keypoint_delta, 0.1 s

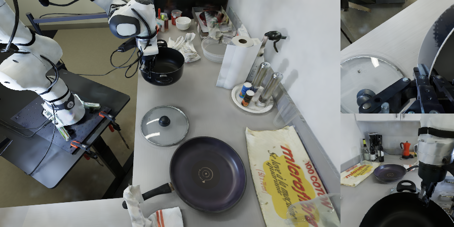R -109 603 701, -3 100 -3, 47 4 88, 5. Camera 778, -1 80 60, 100 1 0

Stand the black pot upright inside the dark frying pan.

R515490456510501512507499502
